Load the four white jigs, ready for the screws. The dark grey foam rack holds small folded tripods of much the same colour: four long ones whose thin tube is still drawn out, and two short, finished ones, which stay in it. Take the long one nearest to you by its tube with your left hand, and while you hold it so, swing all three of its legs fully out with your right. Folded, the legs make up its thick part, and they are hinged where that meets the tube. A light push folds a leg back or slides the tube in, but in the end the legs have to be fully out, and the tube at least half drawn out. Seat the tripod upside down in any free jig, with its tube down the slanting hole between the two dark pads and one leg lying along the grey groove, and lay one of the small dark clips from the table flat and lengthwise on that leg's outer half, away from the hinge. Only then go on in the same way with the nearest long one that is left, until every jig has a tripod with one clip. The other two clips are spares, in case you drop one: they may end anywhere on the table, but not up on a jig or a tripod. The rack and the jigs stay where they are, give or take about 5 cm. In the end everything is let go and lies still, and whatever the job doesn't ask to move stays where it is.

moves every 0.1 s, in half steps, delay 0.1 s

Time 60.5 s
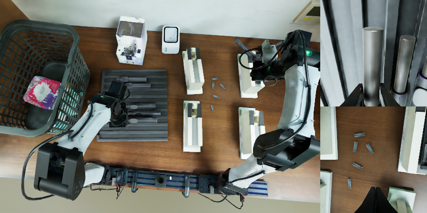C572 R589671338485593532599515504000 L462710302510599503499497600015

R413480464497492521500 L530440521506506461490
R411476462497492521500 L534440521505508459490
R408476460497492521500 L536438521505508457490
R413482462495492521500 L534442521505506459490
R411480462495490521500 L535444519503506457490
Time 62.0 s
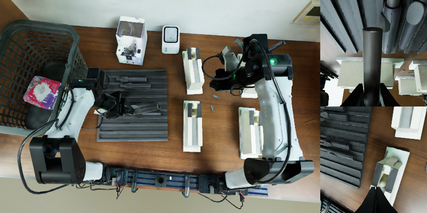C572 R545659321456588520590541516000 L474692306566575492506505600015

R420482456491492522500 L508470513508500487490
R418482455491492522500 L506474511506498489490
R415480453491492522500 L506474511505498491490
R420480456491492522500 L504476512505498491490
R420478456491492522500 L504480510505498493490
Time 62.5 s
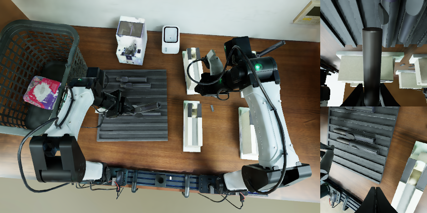C572 R530655315447584514585550519000 L475690307568573493507504600015

R418478457491492522500 L503488504
R423480460493492521500 L502492502
R425486462493492521500 L500494502
R431494463491494520500 L500494500
R440500465491494518500
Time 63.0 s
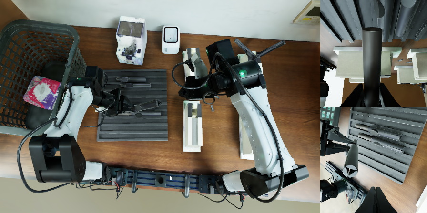C572 R516652310439579510579558521000 L475689308570571494506503600015

R448506470490494516500
R457510475492494515500
R464510476494494513500
R471508474494494511500
R476506476496494511500
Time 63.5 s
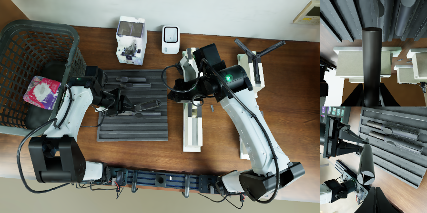C572 R509655309435576507575563520000 L475688308570571494506502600015

R476506480496494511500
R476508480496494511500
R476508480495492509500
R478510479495492509500
R483508481497492509500
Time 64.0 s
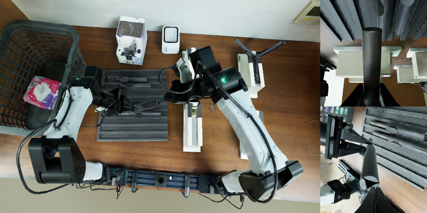C572 R506656309433574505573565520000 L475688308570571494506502600015

R487508482497494507500
R489506482497494507500
R489502482497494507500
R489502482497494505500
R489502482497494505500
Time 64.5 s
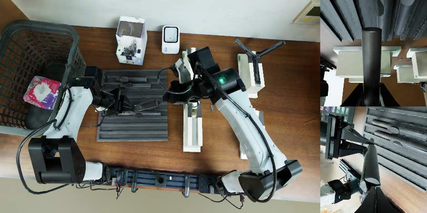C572 R505657308432573504573566520000 L475688308570571494506502600015

R492500485499496504500
R496498490
R499496494
R499496496
hold
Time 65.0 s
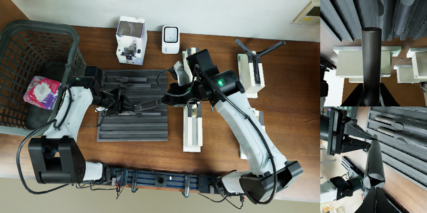C572 R504657306431572503571568521000 L475688308570571494506502600015

hold
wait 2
R501504504490510500514
R499506506480520501508
R499508506470530501500
R499510506466534502500
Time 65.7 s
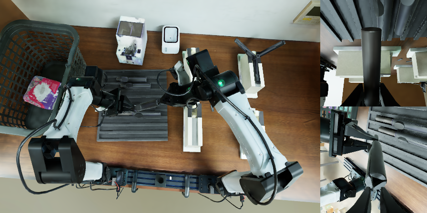C572 R504657306430572503571569512006 L475688308570571494506502600015

R499514508462536502500
R499514508462536500500
R495518507470526501500
R491522508482518499500
R487528506488510498500
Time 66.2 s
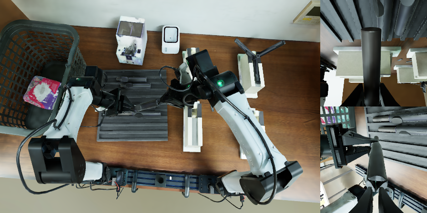C572 R503658307430571504570570487006 L475688308570571494506502600015

R485528505491504497500
R487528506493504497500
R487532508495504495500
R493530507493502495500
R495526509495502495500
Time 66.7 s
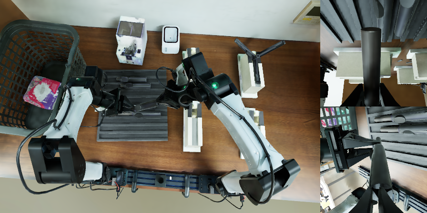C572 R500660307429570504569571484006 L475689308569572494506502600015

R496526515495502495500
R497528519495502495500
R498530527495500493500
R498530535495500493500
R496530549497500494505 L504498501
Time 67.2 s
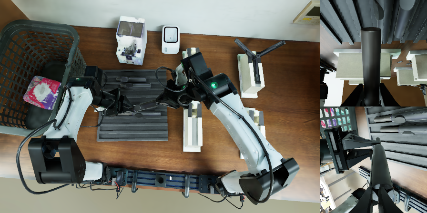C572 R499661308429570503569570483006 L474689308568573495505502600015

R497526559499500494505 L504496501
R498530573 L508496499
R495538584 L510496498501504494490
R487548583 L510496498501504496490
R481556580 L510496498
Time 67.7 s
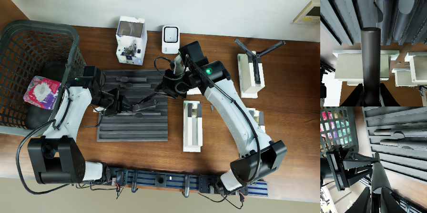C572 R499664321430571505569570482011 L474689308568573495504503600015

R467566568 L508496501
R457574560 L506496501
R452568544 L494504503
R451558532 L488508504501498506490
R457548519 L488510504499498508490
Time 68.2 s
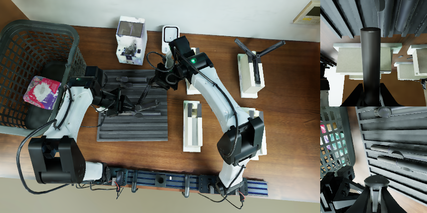C572 R490675330429571503570570485011 L476687308572569494506502600015

R463550512 L488508504499498506490
R481546509495504495500 L488508504499498506490
R495546509493506493500 L490508504501498506490
R522528500492506491500 L494506501
R544504495492504491500 L494506501
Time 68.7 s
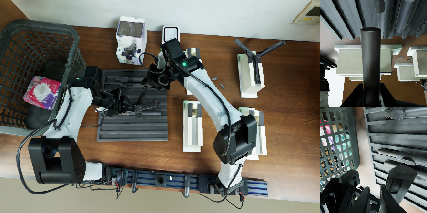C572 R485676330428569503568572485011 L476688308570571494507502600015

R560480472494504491489 L496502501
R568450457501502494489
R558438456508502499500
R541446465510502500500
R530472473
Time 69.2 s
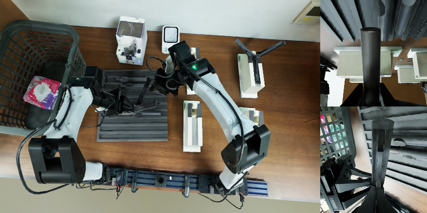C572 R493668321429571502569570483000 L475688308570571494507502600015

R525494480
R522500484
R520498489
R519492491
R518492489
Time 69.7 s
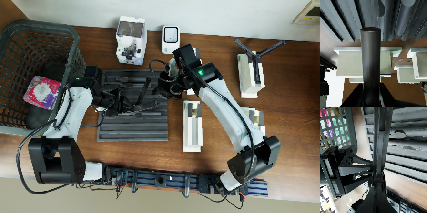C572 R495667317429571502570570483000 L475688308570571494506502600015

R518492489
R518494487
R517496491
R515500495
R514502500
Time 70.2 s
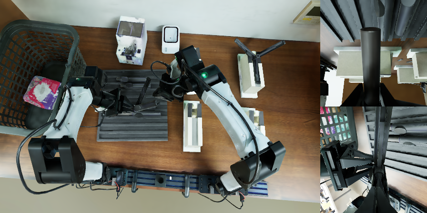C572 R496665315429571502569570483000 L475688308570571494506502600015

R514504502
R512504502
R512504502
R511502504
R509502505
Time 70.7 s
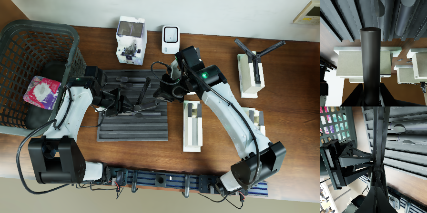C572 R497665314430571501570569482000 L475688308570571494506502600015

R509500505
R507500505
R505500503
hold
hold
